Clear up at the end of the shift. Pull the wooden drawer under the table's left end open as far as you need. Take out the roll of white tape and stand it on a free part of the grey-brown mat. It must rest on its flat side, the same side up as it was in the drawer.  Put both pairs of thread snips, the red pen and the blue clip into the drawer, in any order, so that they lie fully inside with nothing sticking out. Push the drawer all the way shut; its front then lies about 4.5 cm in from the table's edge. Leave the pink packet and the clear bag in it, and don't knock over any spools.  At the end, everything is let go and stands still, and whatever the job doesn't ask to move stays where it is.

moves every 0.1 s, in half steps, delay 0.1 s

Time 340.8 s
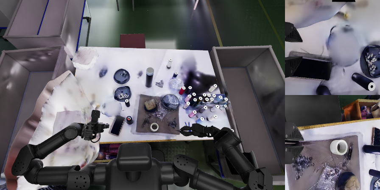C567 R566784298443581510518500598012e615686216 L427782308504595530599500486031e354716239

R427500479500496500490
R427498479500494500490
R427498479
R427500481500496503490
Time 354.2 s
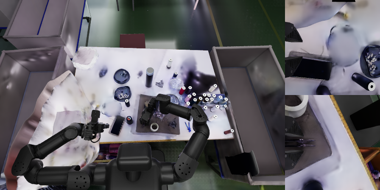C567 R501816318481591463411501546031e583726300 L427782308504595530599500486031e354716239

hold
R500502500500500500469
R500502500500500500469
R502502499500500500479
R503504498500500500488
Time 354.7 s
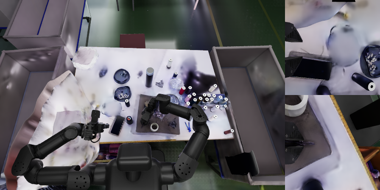C567 R500815318481591463411500546013e583726300 L427782308504595530599500486031e354716239

R503504498500500500488
R503504498500500500488
R503458498
R503412498
R496380508
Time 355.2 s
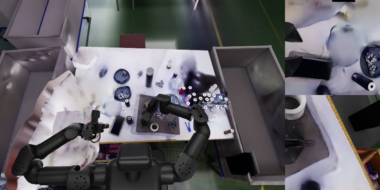C567 R501808316482590461411502546013e585724299 L427782308504595530599500486031e354716239

R495380509e521466491
R496382508e518470491
R494382505
R495426507
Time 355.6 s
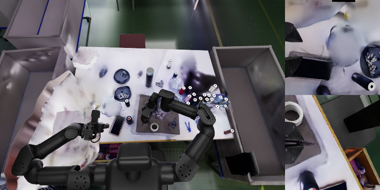C567 R501785317481590461411501546013e588717298 L427782308504595530599500486031e354716239

R498472507
R501496502
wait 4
R482498484500510500490
R465498469500518500490
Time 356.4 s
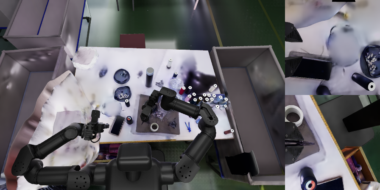C567 R499782317479591463413500550013e589714298 L427782308504595530599500486031e354716239

R456498453500522500490
R452498452500524500490
R449498448500524500490
R448498450501524502490
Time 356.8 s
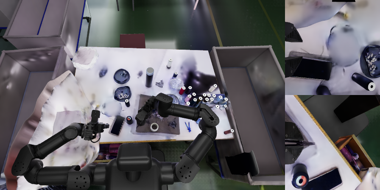C567 R490782308473591467424501565013e589713298 L427782308504595530599500486031e354716239

R448498447501522502490
R448498447500522500490
R447502445500522500490
R446504448500522500490e450540524
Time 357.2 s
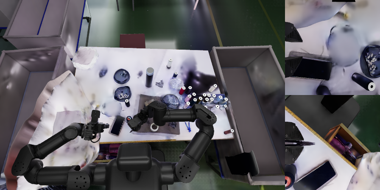C567 R479782298467591474438500579013e583716301 L427782308504595530599500486031e354716239

R448510447500522500490e440556524
R444516445500522503490
R448522447500520503490
R449526448498520501490
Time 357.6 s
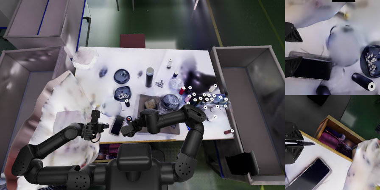C567 R469786289463591481453499588013e570727305 L427782308504595530599500486031e354716239

R451532447497520502490
R449536448497518502490e425566493
R452540452496518501490e439538494
R455542459497520500490
